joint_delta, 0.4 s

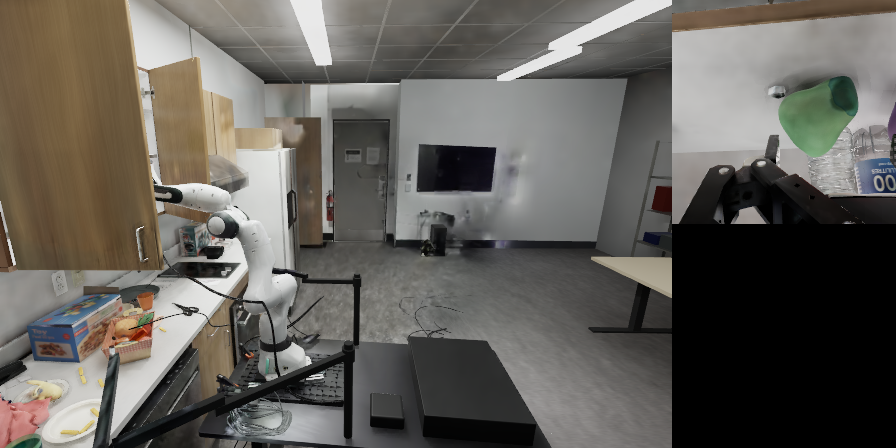R joints -26 20 23 -63 -4 128 -5, 796 -113 592, 73 -1 -68, 2 100 1, 81. Camera -377 1211 887, 9 -97 -23, -100 -10 0

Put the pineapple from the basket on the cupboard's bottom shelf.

R422363513321603476407501
